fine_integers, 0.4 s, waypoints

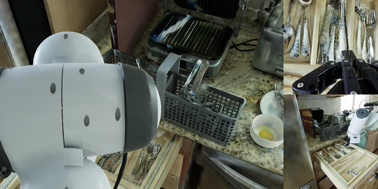R 445 142 -6, 41 -30 -86, -15 -95 26, 7. Camera -69 -119 871, 65 18 -74, 26 -97 0
44503,14166,-552,27728,-1311,6382,671

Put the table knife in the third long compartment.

45801,13811,-6197,27661,-2723,9756,40
